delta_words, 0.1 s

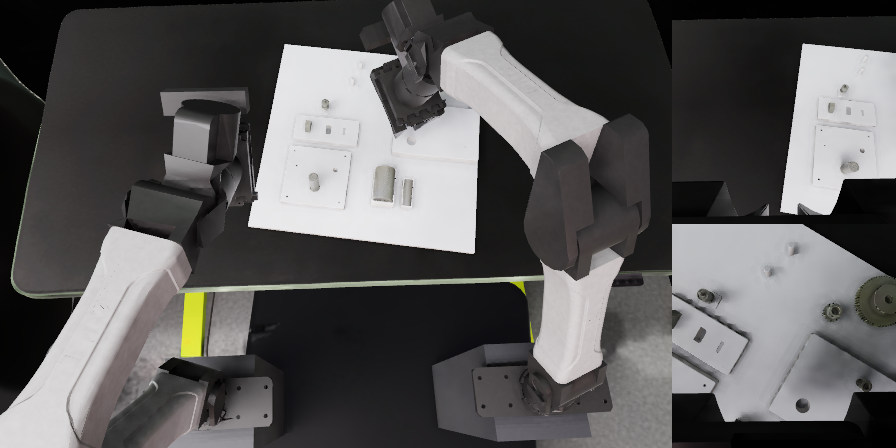R 114 708 428, -14 94 31, 91 0 41, 33. L -146 625 297, -3 71 70, 100 2 3, 25. Camera 786, 0 94 35, 100 0 0

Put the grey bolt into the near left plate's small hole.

R right 35 up 16 away 16 tipaway 3 cw 5 tipleft 1 close 1 L right 0 open 1
